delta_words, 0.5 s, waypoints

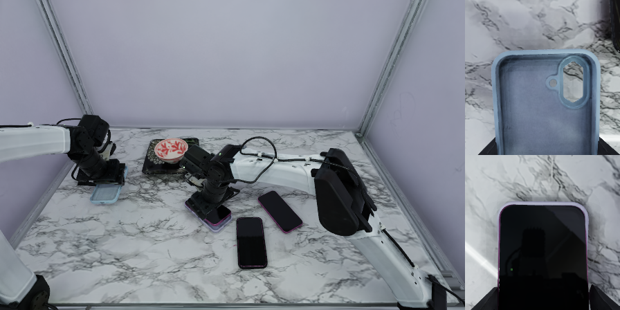R -65 613 488, -21 94 27, 70 -5 71, 73. L -368 580 549, -2 94 34, 100 0 5, 75. Camera 645, 1 65 76, 100 -1 0

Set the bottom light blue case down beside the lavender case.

R right 4 up 22 near 2 tipnear 1 open 14 L up 1 away 1 tipaway 0 close 9
